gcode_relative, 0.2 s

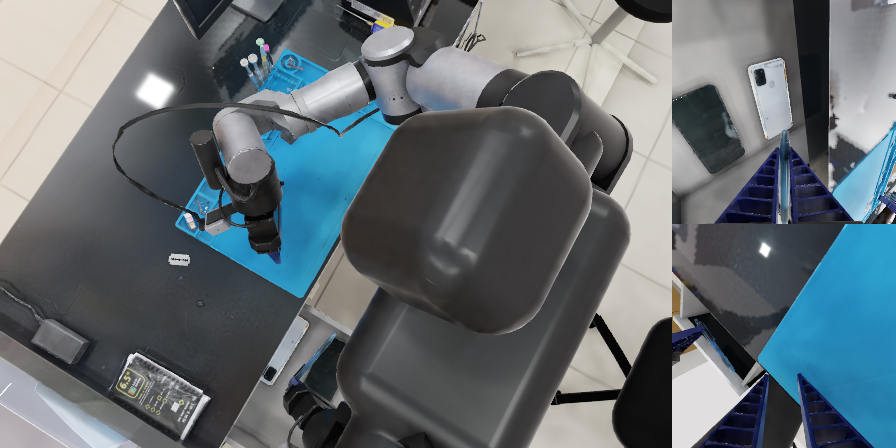R 276 40 62, -30 43 -85, 49 -70 -53, 31. L 123 238 1, 56 -11 -82, 81 -14 57, 11. Camera 117 88 1089, 9 -15 -99, -87 -50 0

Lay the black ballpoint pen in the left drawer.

T1 G91 G1 X5.3 Y-9.3 Z15.1 A0.0 B0.0 C0.0 S31.6
T2 G91 G1 X-11.6 Y11.7 Z-23.2 A1.3 B4.8 C4.6 S4.8
